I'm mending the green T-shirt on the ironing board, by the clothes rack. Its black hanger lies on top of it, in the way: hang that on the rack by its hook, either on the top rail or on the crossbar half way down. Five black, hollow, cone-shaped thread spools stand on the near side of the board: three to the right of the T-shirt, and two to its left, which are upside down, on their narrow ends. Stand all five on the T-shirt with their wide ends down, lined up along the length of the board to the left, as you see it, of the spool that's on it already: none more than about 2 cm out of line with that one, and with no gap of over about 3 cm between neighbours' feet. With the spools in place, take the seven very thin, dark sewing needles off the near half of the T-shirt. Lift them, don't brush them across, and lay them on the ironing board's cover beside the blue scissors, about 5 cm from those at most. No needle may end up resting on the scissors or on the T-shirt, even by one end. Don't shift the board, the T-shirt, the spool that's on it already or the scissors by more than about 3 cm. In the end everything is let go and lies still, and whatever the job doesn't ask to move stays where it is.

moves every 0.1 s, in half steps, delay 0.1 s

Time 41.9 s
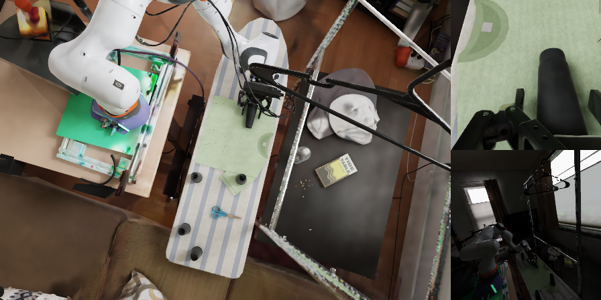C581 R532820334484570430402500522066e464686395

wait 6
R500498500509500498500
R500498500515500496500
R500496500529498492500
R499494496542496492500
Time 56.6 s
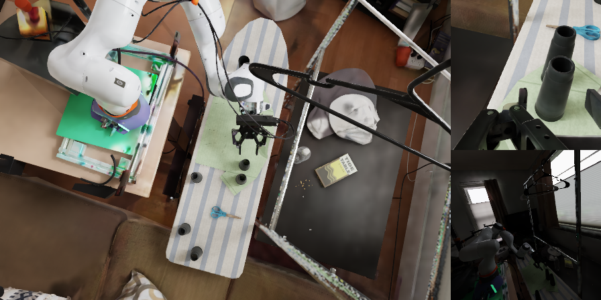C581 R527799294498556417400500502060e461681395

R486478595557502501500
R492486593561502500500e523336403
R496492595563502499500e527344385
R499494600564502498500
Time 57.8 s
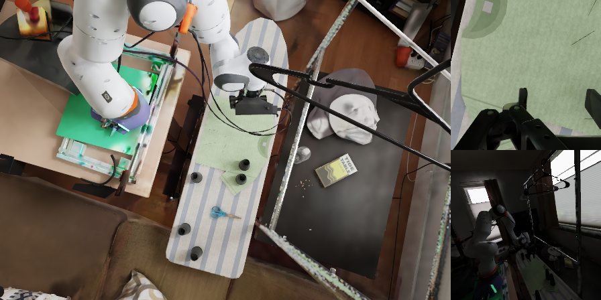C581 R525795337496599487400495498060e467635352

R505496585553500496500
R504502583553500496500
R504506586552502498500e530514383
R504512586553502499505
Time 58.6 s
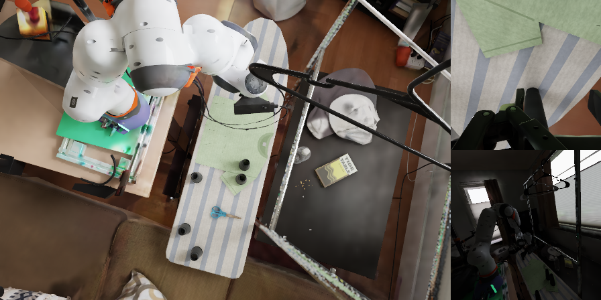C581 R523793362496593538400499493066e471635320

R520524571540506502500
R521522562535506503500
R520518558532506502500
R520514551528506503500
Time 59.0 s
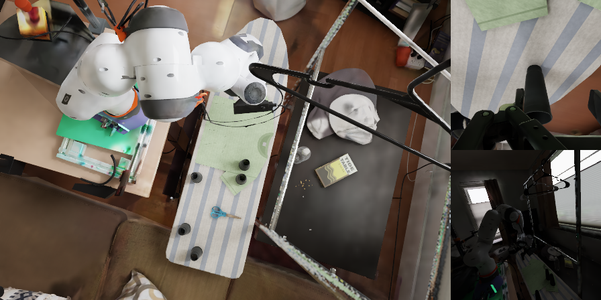C581 R523794369496586551400500492066e474641310

R519512546525506503500
R520510538520506502500
R518508536520506502500
R517508535520506502500
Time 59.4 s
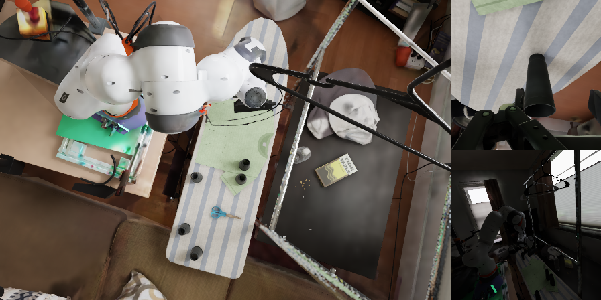C581 R523795373496583556400500492066e476645306

R516508536522506503500
R516508533520506502500
R517508528517506502500
R517508522512506503500
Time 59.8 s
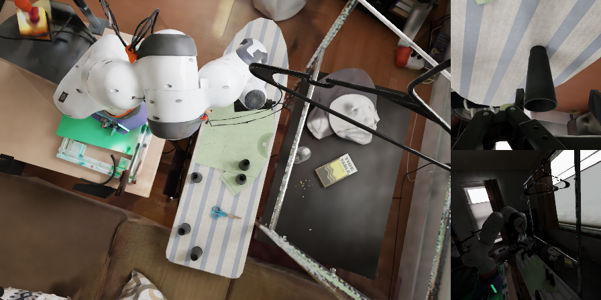C581 R523795375495580560400501491066e477647303

R518506519512506503500
R516504518510506503500
R515504516510506503500
R513506513510506503500
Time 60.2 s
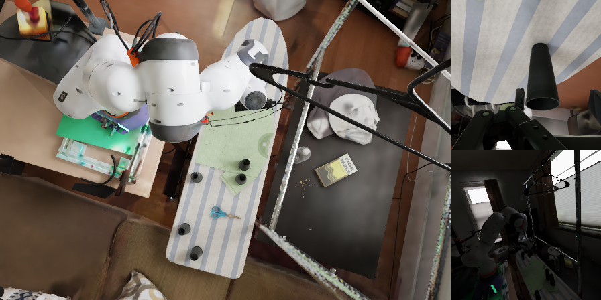C581 R524795377496578562400500493066e478649302

R509506508507504502500
R505504503
hold
hold
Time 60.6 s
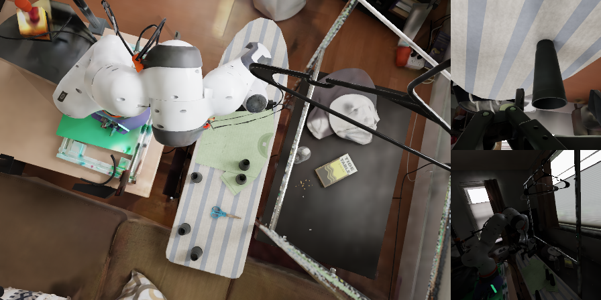C581 R526796378496576565400500495066e479651300

hold
R497496500
R497498500
R498498497
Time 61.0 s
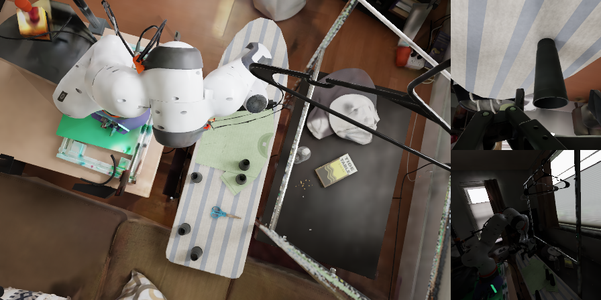C581 R526796378496576565400500494066e479651300

R498498497
R498498497
R498498497
R498498497
R498498497
R498500497
R496500498
R494500499
R494502499
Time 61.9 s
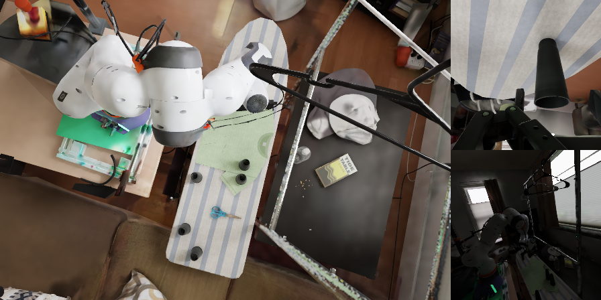C581 R526796378497576565400500494066e479651300

R494502499
R496502498
hold
hold
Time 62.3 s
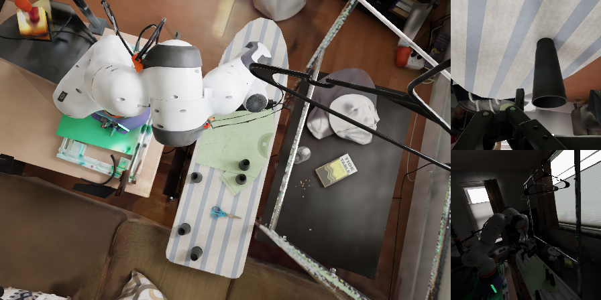C581 R525796378496576565400500494066e478651300

hold
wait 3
R500514513
R500530526
R499552544
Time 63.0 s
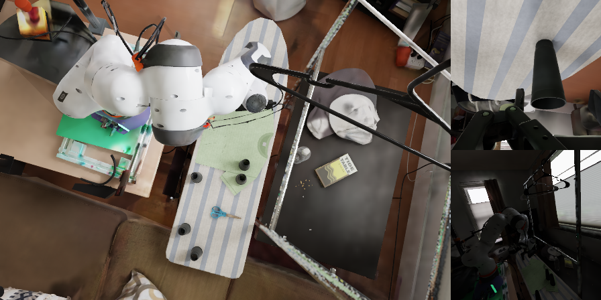C581 R524797378495577564400499493066e480652301

R500572558
R508570552
R514570550
R517566545
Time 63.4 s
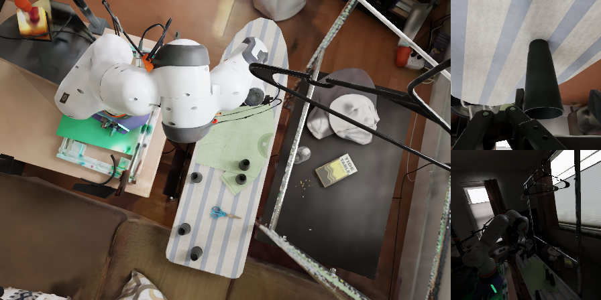C581 R522803385494577563400498492066e484657303

R521558537503504498500
R520552532502504496500
R519546528502502496500
R518542526503502495500
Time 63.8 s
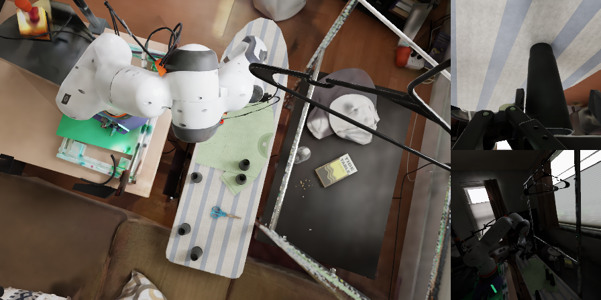C581 R522809389494577563400497493066e487663305

R518534519503502495492
R517528512502502493492
R517522509501502494494
R516518508
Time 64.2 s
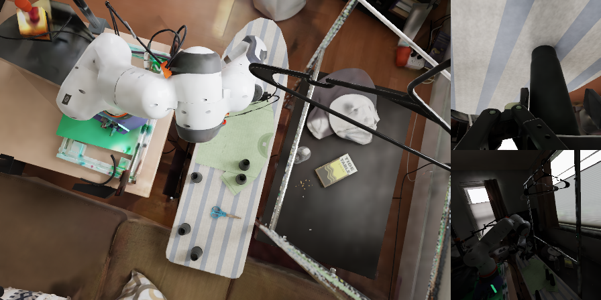C581 R522811391494577564400497494057e489667305

R516516508
R516516508
R513514507
R509510508
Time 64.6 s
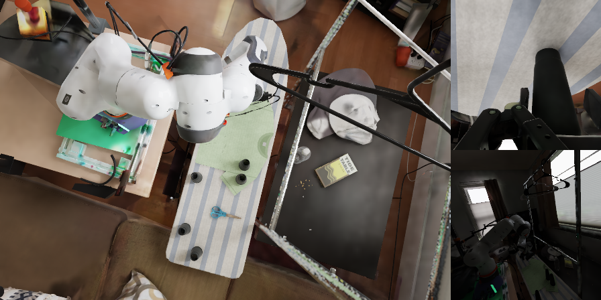C581 R523812391495577563400499494057e489668305

R505506506
R504500505
R501496502502500499460
R500494500502500499460
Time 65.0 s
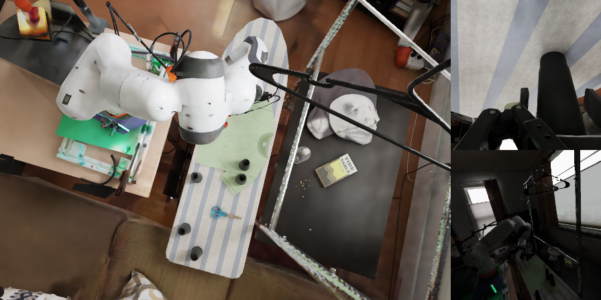C581 R524814392496577564400500494054e490670305

R499494498500500500460
R498496497501500502460
R498496494501500502461
R498496494501500502461
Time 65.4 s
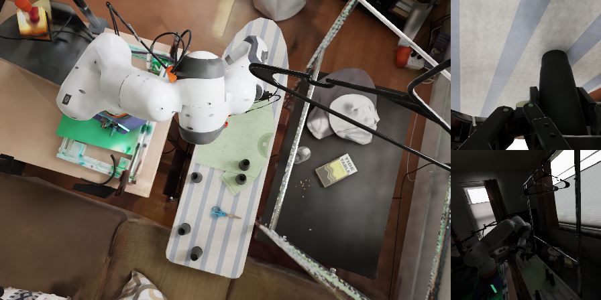C581 R524813392496577564400500494039e490670305

R496496495501500502461
R496496498
R493496501
R492496503
